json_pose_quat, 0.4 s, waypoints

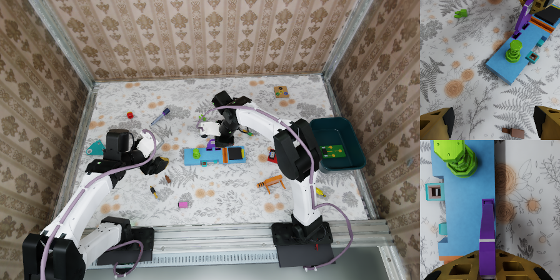R 340 -31 74, -1 34 -94, 100 1 -1, 8. L 263 179 149, 49 -56 -67, -75 -66 0, 67. Camera -138 -9 939, 49 1 -87, -3 -100 -2
{"right": {"position": [0.340, -0.031, 0.074], "rotation": [0.123, -0.694, -0.699, -0.118], "gripper": 0.008}, "left": {"position": [0.263, 0.179, 0.149], "rotation": [0.167, 0.833, -0.374, 0.372], "gripper": 0.067}}

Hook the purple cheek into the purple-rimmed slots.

{"right": {"position": [0.338, -0.032, 0.067], "rotation": [0.120, -0.694, -0.700, -0.122], "gripper": 0.000}, "left": {"gripper": 0.066}}
